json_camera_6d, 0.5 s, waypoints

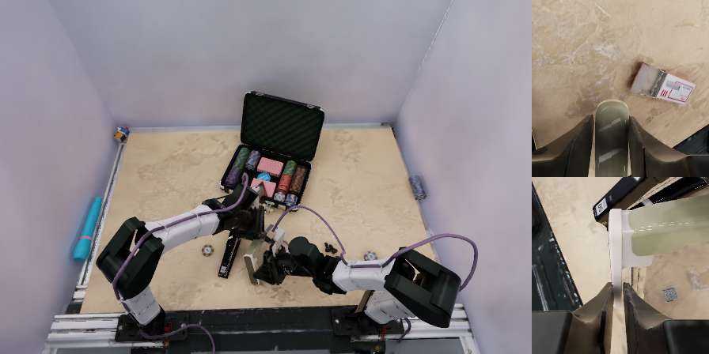R -24 284 935, -87 8 48, 42 -37 83, 9. L -19 189 998, 47 27 84, 88 -7 -47, 28. Camera 1000, 1 -55 -83
{"right": {"position": [-0.024, 0.284, 0.935], "rotation": [-0.242, -0.927, -0.289, 0.422, -0.368, 0.828], "gripper": 0.009}, "left": {"position": [-0.019, 0.189, 0.998], "rotation": [0.072, -0.959, 0.274, 0.879, -0.068, -0.471], "gripper": 0.028}}

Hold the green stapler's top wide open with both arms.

{"right": {"position": [-0.022, 0.285, 0.937], "rotation": [-0.219, -0.936, -0.276, 0.432, -0.346, 0.833], "gripper": 0.000}, "left": {"position": [-0.019, 0.181, 0.998], "rotation": [0.036, -0.983, 0.181, 0.888, -0.051, -0.457], "gripper": 0.000}}
